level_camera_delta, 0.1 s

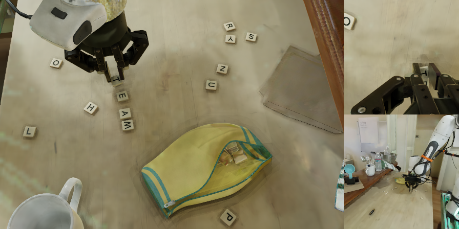R -111 534 368, 0 100 0, 98 0 20, 19. Camera 564, -1 88 47, 100 2 0

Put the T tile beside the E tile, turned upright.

R505512503500499501481
